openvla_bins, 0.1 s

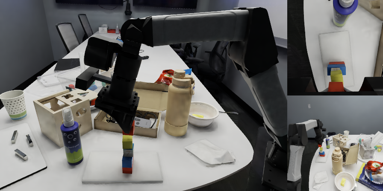R -41 85 492, -28 85 44, 8 -44 90, 26. Camera 458, 3 -90 -44

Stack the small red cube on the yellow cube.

128 128 128 128 128 128 68
